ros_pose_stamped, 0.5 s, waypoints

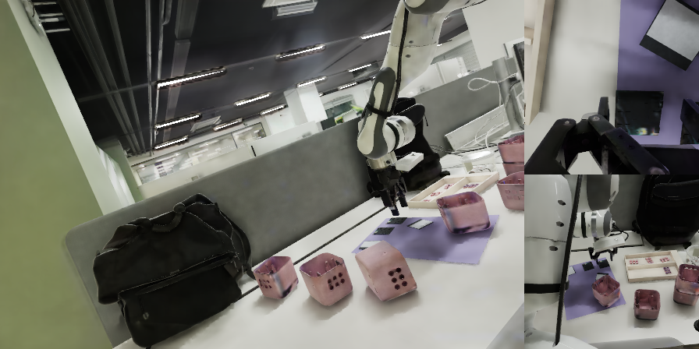R 637 -57 45, -1 0 -100, -34 94 0, 66. Camera -83 600 399, 95 -30 -7, -31 -88 -36
pose: {position: {x: 0.6373, y: -0.0571, z: 0.0451}, orientation: {x: 0.174, y: -0.985, z: 0.000, w: 0.005}}
gripper: {position: 0.0661}

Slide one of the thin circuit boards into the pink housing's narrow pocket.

pose: {position: {x: 0.6431, y: -0.0564, z: 0.0261}, orientation: {x: 0.175, y: -0.985, z: 0.001, w: 0.003}}
gripper: {position: 0.0659}
